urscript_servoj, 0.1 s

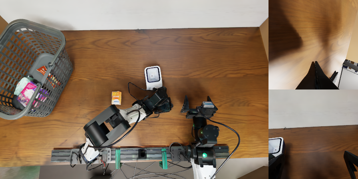R joints -3 1 1 -6 1 1, 242 -261 184, 99 -6 -9, -6 -100 2, 97. L joints -54 115 57 16 20 -67, 241 -171 46, 14 -75 -65, 3 -65 76, 0. Camera 39 30 944, 32 0 -95, -2 -100 0
servoj([-0.0483, 0.0097, 0.0137, -0.0975, 0.0166, 0.0106]) # right
rq_move(0) # right
servoj([-0.9420, 2.0144, 0.9880, 0.2706, 0.3469, -1.1688]) # left
rq_move(255) # left

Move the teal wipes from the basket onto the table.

servoj([-0.9400, 2.0075, 0.9811, 0.2659, 0.3475, -1.1653]) # left
